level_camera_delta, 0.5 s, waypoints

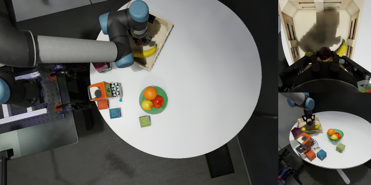R 2 909 361, -1 100 0, 89 0 -46, 50. Camera 990, 0 100 8, 100 0 0

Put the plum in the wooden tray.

R500530500500500500460
